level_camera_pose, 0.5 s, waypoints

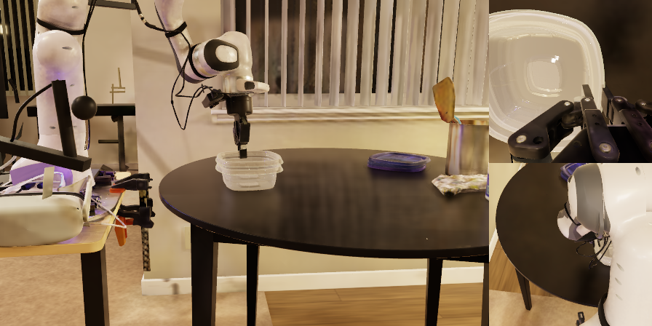R -6 237 1279, 5 97 -23, -20 23 95, 15. Camera 308, 0 20 98, 100 0 0
R498559570505597477480523595015

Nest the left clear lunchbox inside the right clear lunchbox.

R498560570506597477480524595000
